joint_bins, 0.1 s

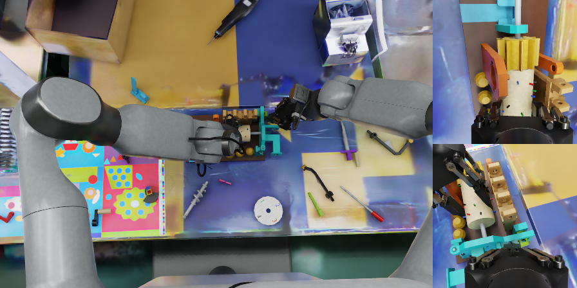R joints 33 54 -118 83 74 -4 -21, 498 -137 63, 12 45 -89, 97 -26 0, 0. L joints 155 78 -73 -91 112 -26 11, 458 -58 65, 32 -30 -90, 94 0 34, 50. Camera 136 23 1135, 26 -1 -96, -3 -100 0

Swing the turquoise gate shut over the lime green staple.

128 128 128 128 128 128 128 0 128 128 128 128 128 128 128 22
